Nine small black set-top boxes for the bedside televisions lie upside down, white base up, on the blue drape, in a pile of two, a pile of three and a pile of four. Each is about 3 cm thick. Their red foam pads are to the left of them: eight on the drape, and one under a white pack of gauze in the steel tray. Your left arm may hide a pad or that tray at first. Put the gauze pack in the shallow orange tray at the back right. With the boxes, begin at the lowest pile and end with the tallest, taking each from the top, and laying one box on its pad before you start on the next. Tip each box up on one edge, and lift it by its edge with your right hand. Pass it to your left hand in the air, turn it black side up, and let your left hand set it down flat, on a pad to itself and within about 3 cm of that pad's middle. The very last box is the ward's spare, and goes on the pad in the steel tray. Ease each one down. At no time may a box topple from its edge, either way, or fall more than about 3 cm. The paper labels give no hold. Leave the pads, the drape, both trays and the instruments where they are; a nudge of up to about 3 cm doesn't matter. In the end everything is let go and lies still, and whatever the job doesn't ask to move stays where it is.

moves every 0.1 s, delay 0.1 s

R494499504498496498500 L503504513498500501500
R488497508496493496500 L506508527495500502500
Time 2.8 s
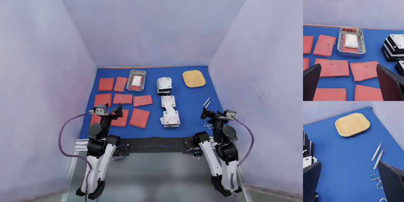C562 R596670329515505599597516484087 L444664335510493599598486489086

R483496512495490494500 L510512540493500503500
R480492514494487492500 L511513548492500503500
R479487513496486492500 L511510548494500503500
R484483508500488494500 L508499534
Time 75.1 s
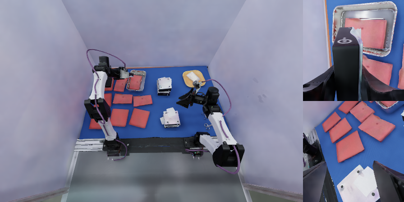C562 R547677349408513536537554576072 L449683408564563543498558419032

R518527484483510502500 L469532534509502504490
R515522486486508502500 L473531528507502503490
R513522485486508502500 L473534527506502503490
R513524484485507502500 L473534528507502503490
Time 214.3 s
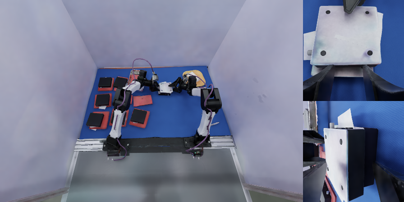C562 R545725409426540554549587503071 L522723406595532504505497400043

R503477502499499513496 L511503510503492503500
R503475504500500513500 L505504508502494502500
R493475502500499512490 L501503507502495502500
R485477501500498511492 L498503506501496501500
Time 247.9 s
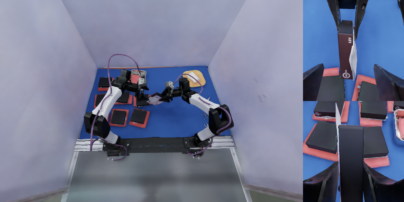C562 R516694362402522496496501600032 L498678362592539503504498400078

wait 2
R492491503503500502490 L503503503503499503500
R484482504506500505490 L506506504507499506500
R477472504509500509490 L508509506510499509490
R473465505511501511490 L508512508512498512490
R478468507510502510490 L504511510510497510476
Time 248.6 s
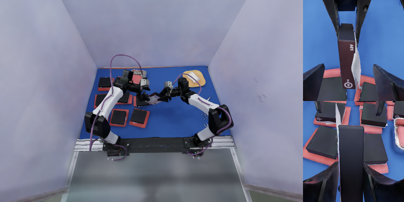C562 R511690361402518494494496600032 L501680361590543503502502400072

R485475508507503508490 L500508510508496509483
R492483509504504505490 L497505510506496506473
R495489509502505503490 L497503509505496504483
R496493508501504502490 L498502507504497503472
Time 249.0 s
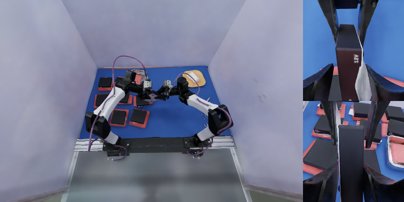C562 R507684361401511494493489599032 L502682362587548506502508400042

R496494506501503501490 L499501506504498503483
R497494504501502501514 L498501506503498502484
R497494503 L498501506503498502485
R498493503501502501520 L498501505503498502485
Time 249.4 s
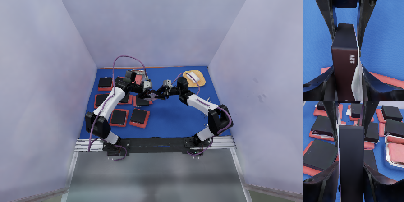C562 R507684362401510496495489599038 L502682363587549507503510401032

R500493503501502501509 L500500502
R510484503501502501521 L493499499
R520476502501502501517 L485498497
R529470500500502501516 L471499496
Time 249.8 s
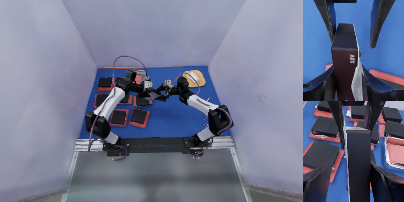C562 R507682362401510496494488599061 L501683365585551510504513401032

R534467501500502500505 L458499494
R525476501 L463497491497501498490
R518487502498505499500 L472496500500502500490
R514499503496509498500 L482494510504503502490
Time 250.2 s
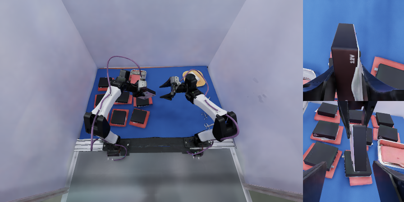C562 R516672361400508498496484599071 L490685368583554514508514401032

R513504506496511498500 L486493517506502503490
R521506510495515498500 L486499529508500505490
R527507515494518498500 L483507535508498508490
R531508518493520498500 L483509538508497509490
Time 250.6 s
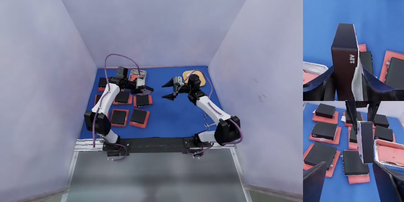C562 R520669360400507503501482598071 L487683374581556517504524403032

R532506518494520499500 L482508543510496510490
R530506516494520499500 L482507545511495510490
R529508515493519499500 L483505546512495510490
R522509514493518499500 L483505548513495510490
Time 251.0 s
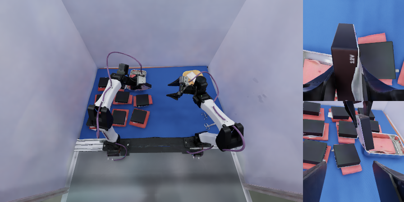C562 R529667363402507518516482597071 L484687386575562525504533406032

R516510513493516499500 L483505549514495510490
R511512512492514499500 L482505549514495510490
R509513512492512499500 L482505550514495510490
R507513511493510499500 L482504552515495510490
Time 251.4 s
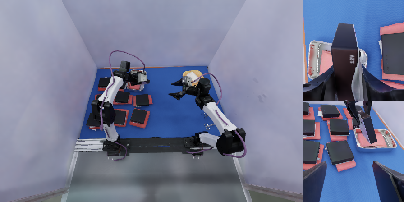C562 R533667364404506527526481595071 L481690399567566535502545411032

R506513510493508499500 L482504551515495510490
R505512509493507499500 L482505552515494510490
R505511508494506499500 L481505552515494511490
R505511508494506499500 L482505552515494511490
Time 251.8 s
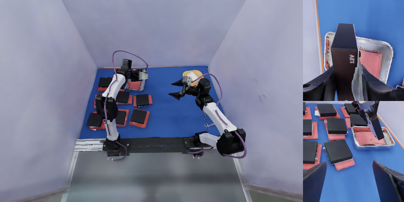C562 R533667365405507530528482594071 L478693413558568545500555417032

R504510507494505500500 L482506552516495511490
R503508505496504500500 L483508552516495510490
R502505504497502500500 L483508551516495510490
R501503502 L484513548515495509490
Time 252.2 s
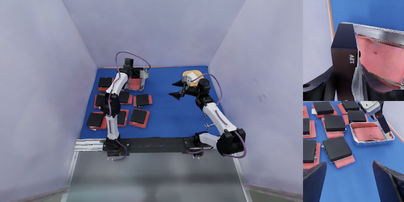C562 R534669366406509534533487594071 L476699427549568555496565424032

L485514542514496508490
L487510532511497505490
L490509523508497503490
L491508516505498501490
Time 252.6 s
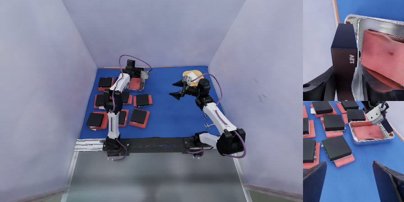C562 R535670367407509535533487593071 L474706436542566562491571430032

L492508512503498500490
L493512509
R499498500 L492513507
L492513506
